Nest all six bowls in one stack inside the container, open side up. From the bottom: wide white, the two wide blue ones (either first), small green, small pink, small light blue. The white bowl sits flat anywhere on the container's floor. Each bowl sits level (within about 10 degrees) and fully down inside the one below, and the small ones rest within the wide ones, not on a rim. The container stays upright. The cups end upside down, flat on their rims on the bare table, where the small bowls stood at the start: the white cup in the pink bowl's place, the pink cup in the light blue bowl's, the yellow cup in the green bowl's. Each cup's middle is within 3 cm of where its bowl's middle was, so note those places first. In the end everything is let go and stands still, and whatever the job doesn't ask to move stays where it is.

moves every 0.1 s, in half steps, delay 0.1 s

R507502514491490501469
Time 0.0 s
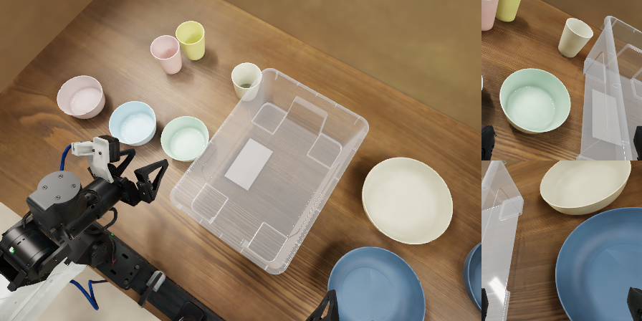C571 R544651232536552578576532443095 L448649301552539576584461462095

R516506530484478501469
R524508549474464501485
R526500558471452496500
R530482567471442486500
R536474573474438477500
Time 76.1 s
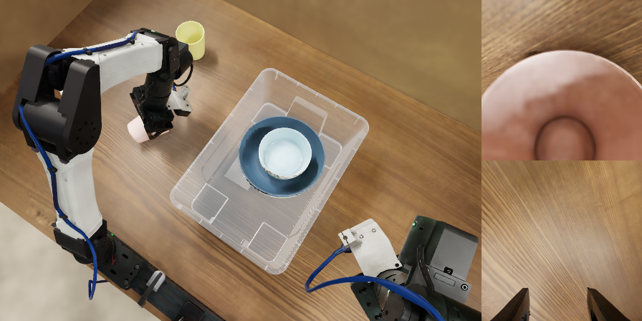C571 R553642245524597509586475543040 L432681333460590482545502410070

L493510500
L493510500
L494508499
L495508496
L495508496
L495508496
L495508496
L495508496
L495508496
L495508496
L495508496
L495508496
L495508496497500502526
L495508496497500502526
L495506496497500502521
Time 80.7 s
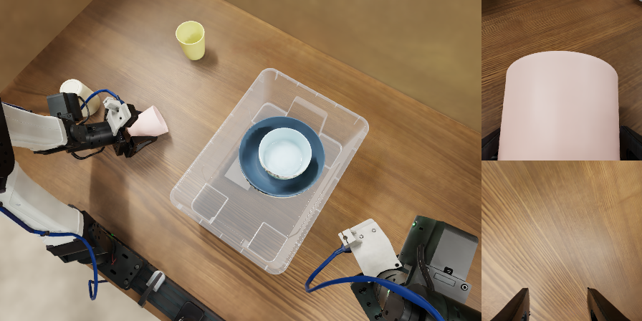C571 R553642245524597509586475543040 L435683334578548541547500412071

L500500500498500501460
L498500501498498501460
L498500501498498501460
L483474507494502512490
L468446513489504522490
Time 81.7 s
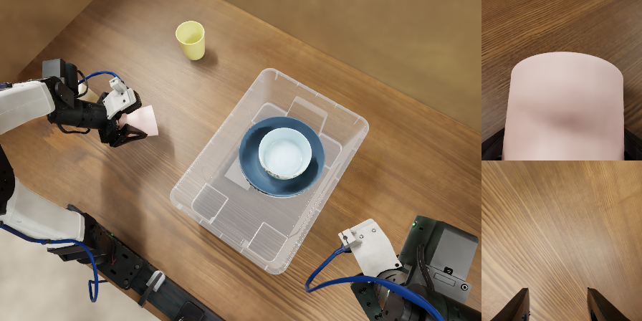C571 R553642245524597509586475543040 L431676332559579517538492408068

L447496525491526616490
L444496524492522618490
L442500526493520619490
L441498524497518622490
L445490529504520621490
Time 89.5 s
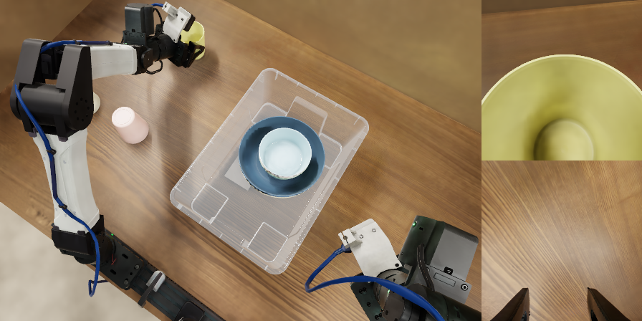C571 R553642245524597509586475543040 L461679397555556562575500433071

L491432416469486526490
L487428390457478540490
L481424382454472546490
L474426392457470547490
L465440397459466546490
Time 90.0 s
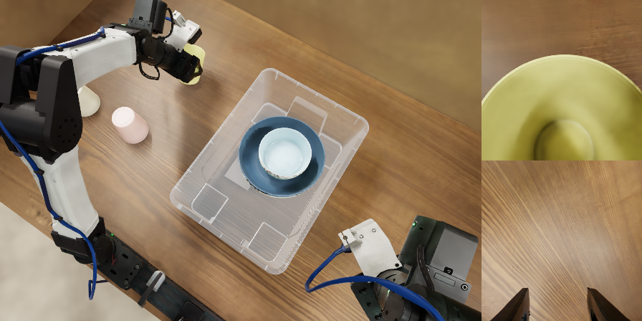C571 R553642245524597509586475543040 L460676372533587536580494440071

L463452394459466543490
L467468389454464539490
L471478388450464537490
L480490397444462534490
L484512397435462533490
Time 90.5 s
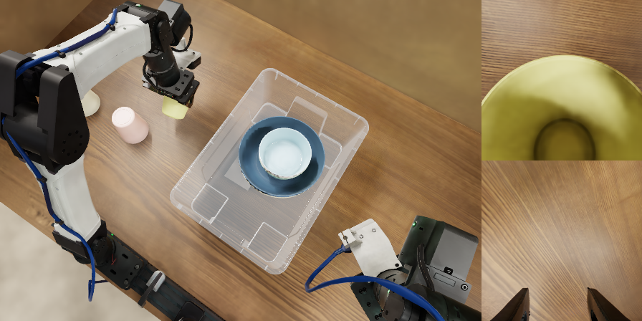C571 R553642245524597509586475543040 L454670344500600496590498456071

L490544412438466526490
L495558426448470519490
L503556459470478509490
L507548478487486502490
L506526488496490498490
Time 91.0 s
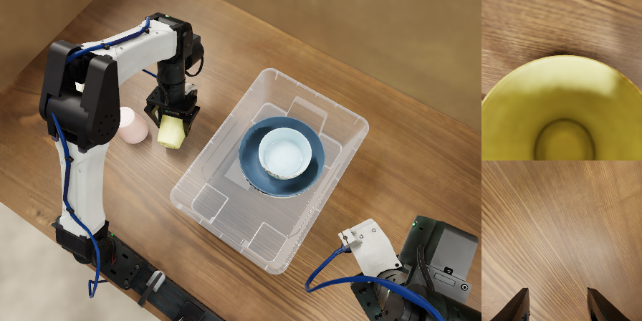C571 R553642245524597509586475543040 L451680329485590460596503471071

L504512485496494498490
L501508480493494497490
L501508480493496497490
L501506480493496497490
L501506480492496498490
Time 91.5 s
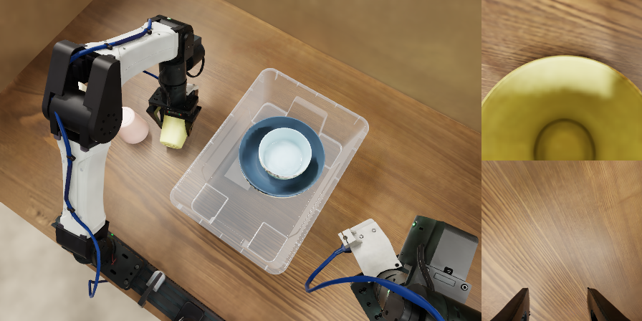C571 R553642245524597509586475543040 L452682330486591460596503473071

L500506483494496499490
L501504484494496499490
L501504484494498499490
L501504484494498499490
L500504486494498499490
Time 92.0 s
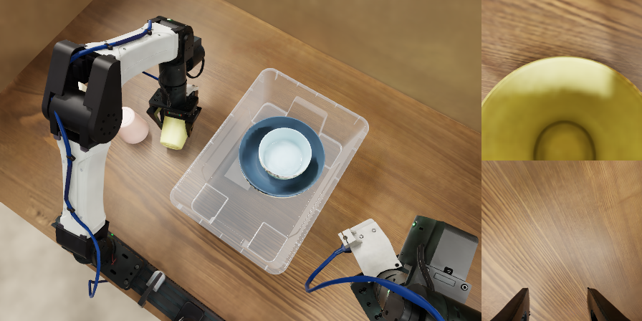C571 R553642245524597509586475543040 L452682329487591460596503474071

L500504486494498499490
L500504486494498499490
L500504486494498499490
L500504486494498499490
L500504486
L501504487
L499504488
L499504488
L499504488
L499504488
L499504488
L499504488494500499525
L499504488494500499525
L499504488494500499521
hold
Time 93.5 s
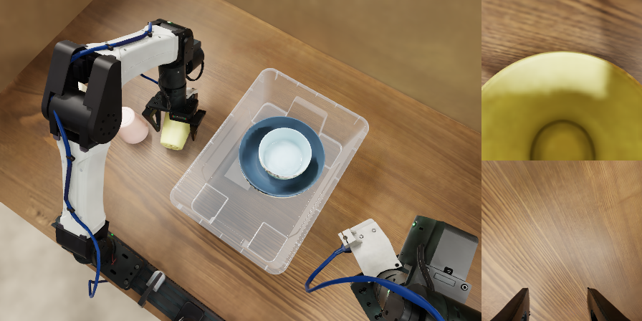C571 R553642245524597509586475543040 L452683327488590457597501475094

hold
L498498504
L499494506525502495500
L500492507550502487500
L498472504575502482500
L499450513593500479500
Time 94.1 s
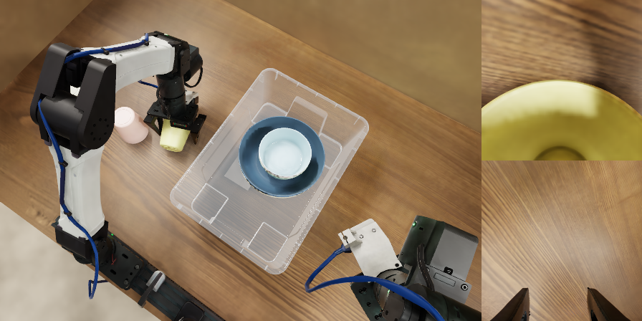C571 R553642245524597509586475543040 L453687327494596471597499475094

L492454510597496481500
L487468506593494484500
L481480501590492486500
L478486500590490486500
L477490499590488486500
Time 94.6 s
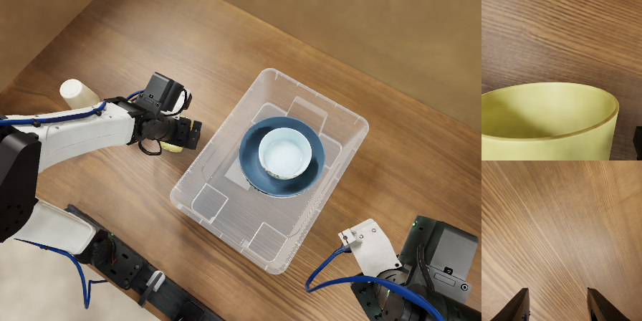C571 R553642245524597509586475543040 L456684330515590541596497472094

L473494497587488486500
L468502493569488491500
L466514490549488500500
L469522490523490508500
L477514494508492511500
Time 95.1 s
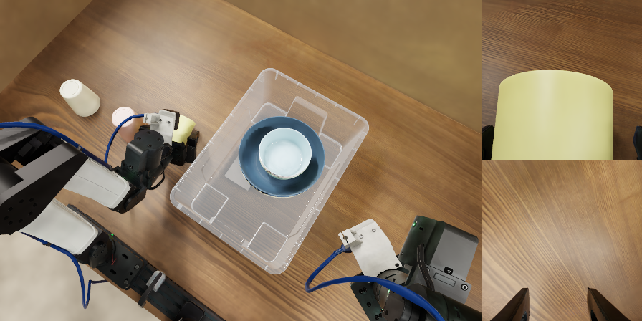C571 R553642245524597509586475543040 L455683331525551582596496473094

L485496503506492508500
L493486507508494504500
L493486507507494503500
L493486507507496503500
L496488508507496500500
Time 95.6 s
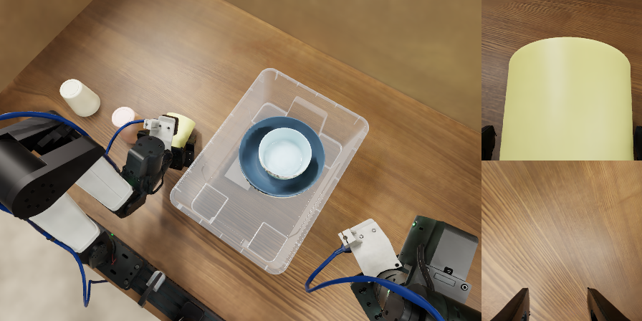C571 R553642245524597509586475543040 L453685330521551583597500475094

L499488506
L498494501
hold
hold
hold
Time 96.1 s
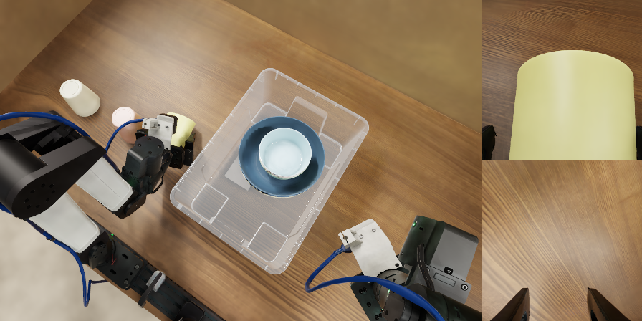C571 R553642245524597509586475543040 L452684331520549585597501477094

hold
L503498501500502500460
L501498502500502500460
L501498502500502500460
L501500502500500500460
L503500501499500498460
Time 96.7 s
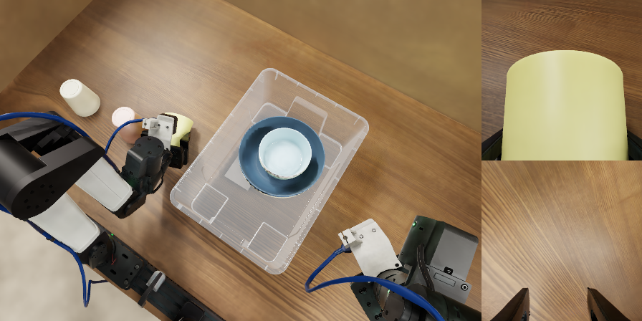C571 R553642245524597509586475543040 L452684331520549585597501477068

L500500500499500498460
L497472509488494501490
L491444516479488505490
L495440518461472503490
L501446526450458498490
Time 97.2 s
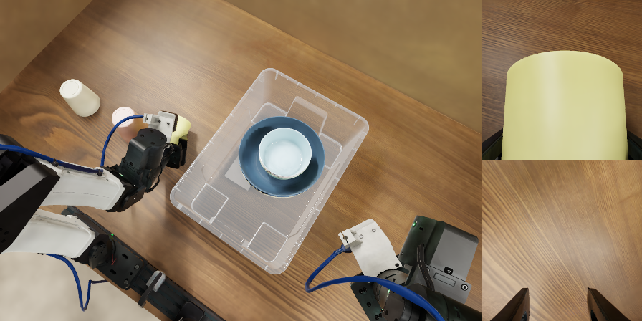C571 R553642245524597509586475543040 L450682328513563577597506478068

L511450534445446492490
L516456533445438487490
L522470528440436483490
L528482522435436480490
L537488515433436474490
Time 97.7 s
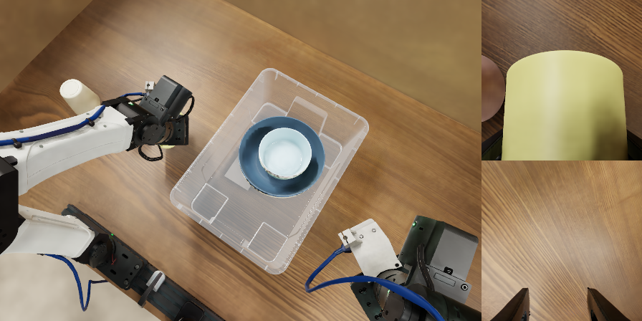C571 R553642245524597509586475543040 L449675328489592537599510505068

L544492511431438467490
L550498499428438463490
L556502490427440458490
L562502481426442454490
L566502476426442449490
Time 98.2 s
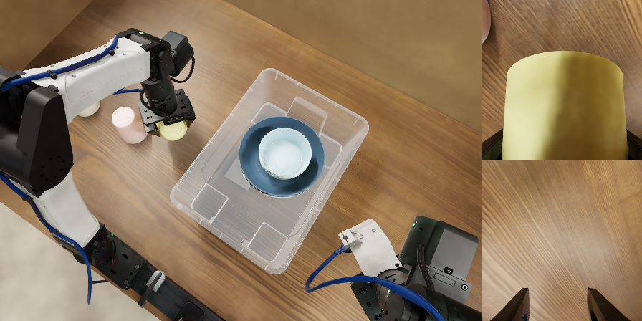C571 R553642245524597509586475543040 L454673326498598483592508537068

L562518481440450452490
L557536487450458457490
L541546493468472471490
L529550499480482482490
L517536500489488491490
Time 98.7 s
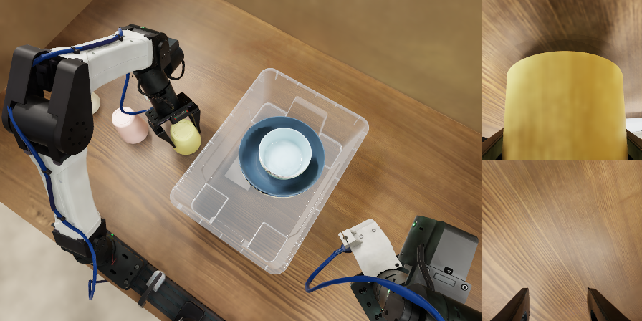C571 R553642245524597509586475543040 L462677323528585456582503557068

L507526493488490496490
L503520493489492498490
L501518494490492500490
L499520496490492500490
L498520494491492501490
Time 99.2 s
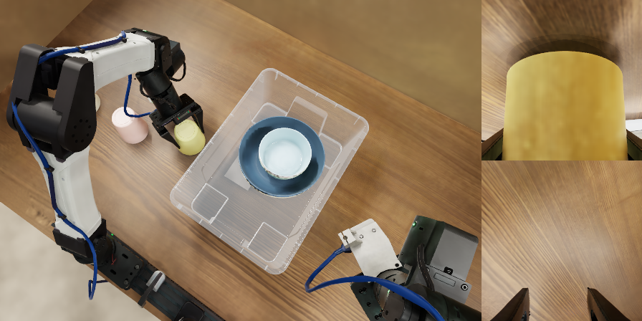C571 R553642245524597509586475543040 L463679323531584455581501559068

L498516494491494501490
L499510496
L499510496
L498510497
L496508498
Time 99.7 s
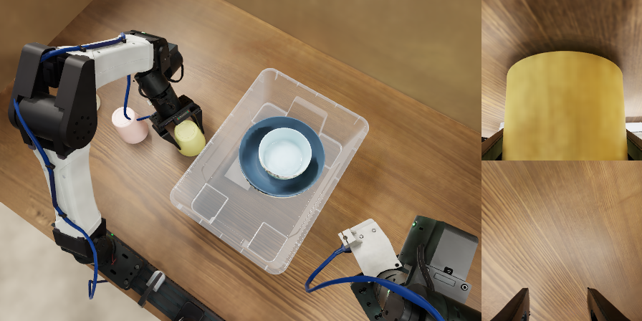C571 R553642245524597509586475543040 L463680323534582454579502562068

L496508498
L496508498
L497506499
L496506498
L496506498
L496506498
L496506498
L496506498
L497506499
L496506498
L497506499501504504528
L496506498501504504528
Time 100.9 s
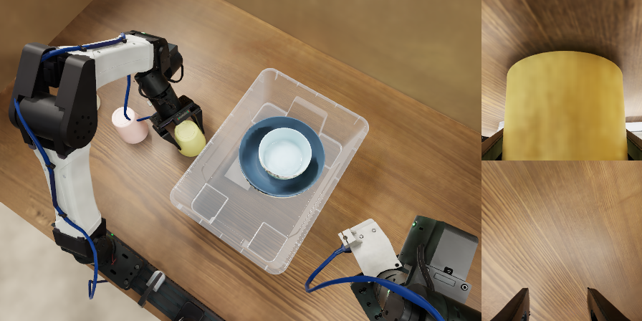C571 R553642245524597509586475543040 L464680323535581453578502562070

L497506499502504503522
L502490503
L505486504
L505486504
L504452512
L502420520
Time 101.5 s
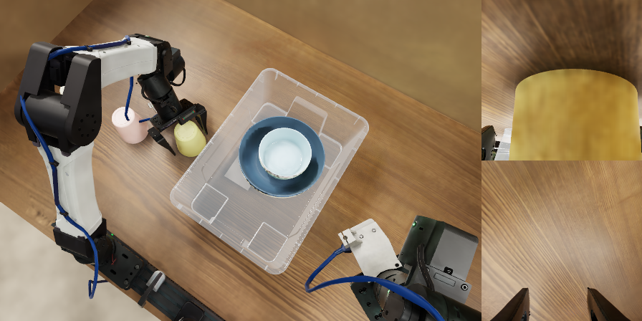C571 R553642245524597509586475543040 L462683322531582451579507561094

L504382531521500505500
L506364544539500514500
L500362532559500532500
L490374521570498549500
L469400490553494541500
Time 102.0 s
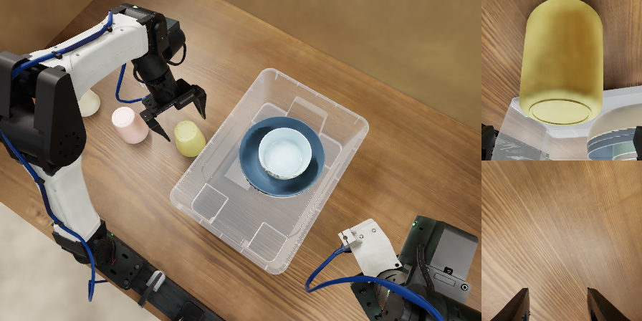C571 R553642245524597509586475543040 L464662324522591464580504559094

L447424473535490529500
L450462477515490519500
L466486487505492514500
L482500498501494509500
L486500497499496506500
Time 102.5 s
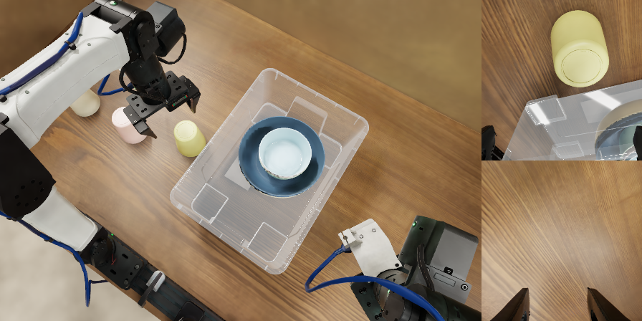C571 R553642245524597509586475543040 L459650320509598484579503561094

L488500496
L489498498
L492498498
L494498499
L496498501
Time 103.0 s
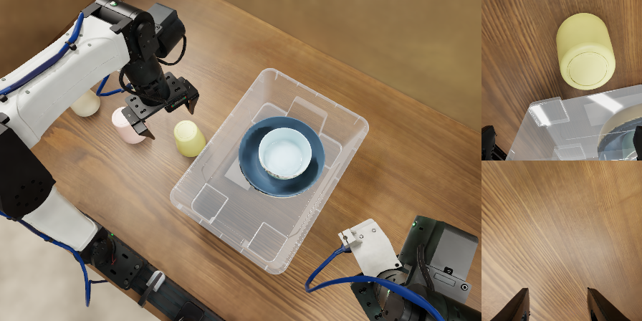C571 R553642245524597509586475543040 L458650320507598484579505562094

hold
hold
hold
hold
hold
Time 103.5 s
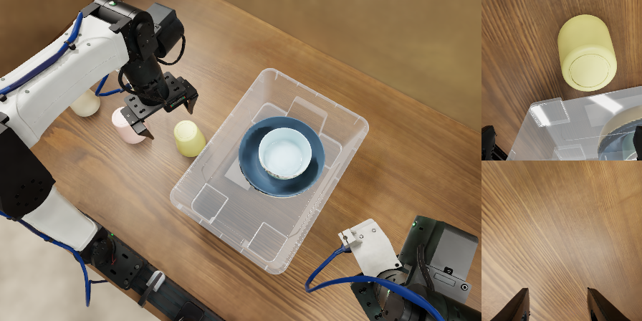C571 R553642245524597509586475543040 L458650320507598484578505562094

hold
hold
hold
hold
hold
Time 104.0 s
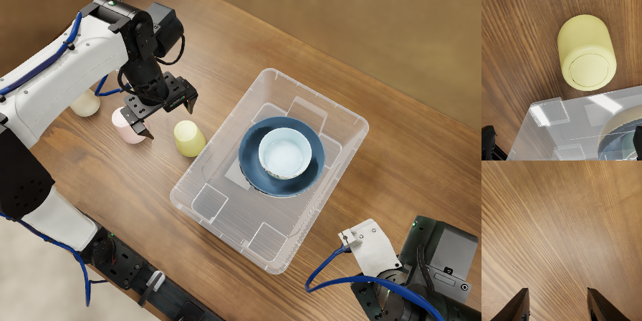C571 R553642245524597509586475543040 L458650320507598484578505562094

hold
hold
hold
hold
hold
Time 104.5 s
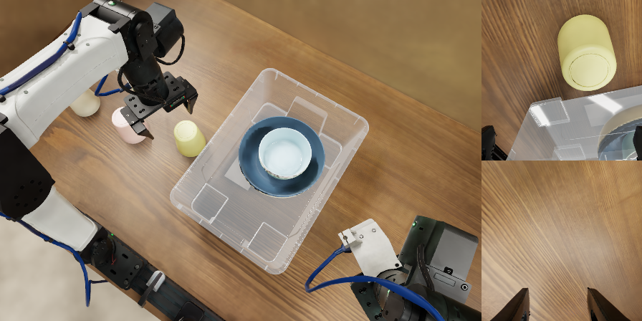C571 R553642245524597509586475543040 L458650320507598484578505562094

done
